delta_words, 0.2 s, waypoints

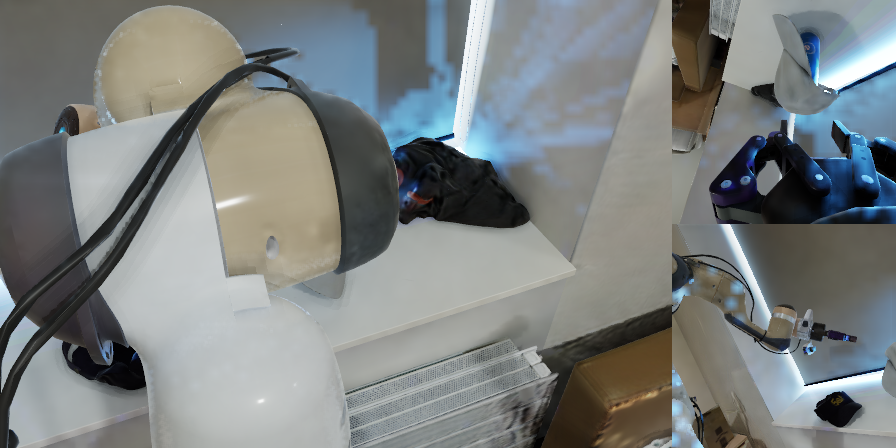R -110 613 799, 55 62 56, -77 13 62, 57. Camera 907, 0 66 75, 100 0 0

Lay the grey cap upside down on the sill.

R left 5 down 39 away 1 tipnear 10 cw 4 tipright 4 close 7
